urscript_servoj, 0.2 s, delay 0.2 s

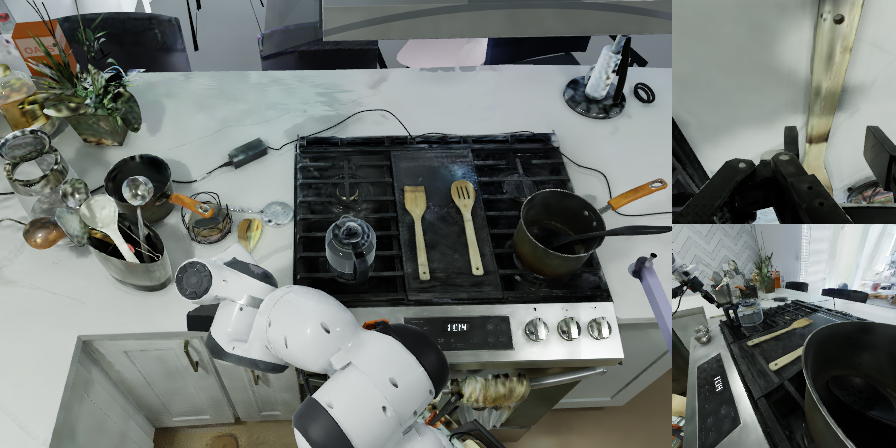R joints -13 -6 11 -140 -39 150 74, 551 -57 66, 33 -35 -88, 71 70 -1, 42. Camera -94 198 1206, 44 -39 -81, -66 -75 0
servoj([-0.2301, -0.0977, 0.1958, -2.4376, -0.6839, 2.6241, 1.2991])
rq_move(129)

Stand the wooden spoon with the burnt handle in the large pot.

servoj([-0.2474, -0.1066, 0.2163, -2.4607, -0.7248, 2.6472, 1.3459])
rq_move(128)
